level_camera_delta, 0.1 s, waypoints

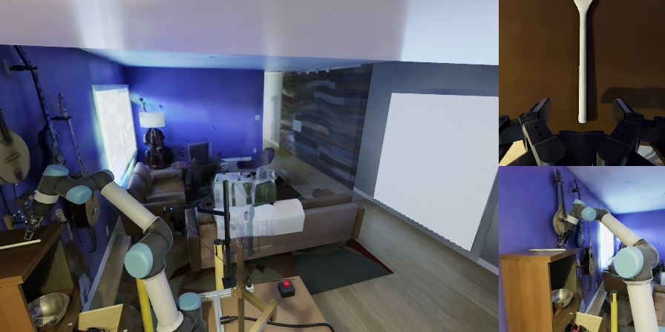R -912 586 894, -44 88 -18, -37 0 93, 74. Camera 1245, 0 31 95, 100 0 0

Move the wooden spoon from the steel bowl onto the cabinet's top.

R537465516500500500510
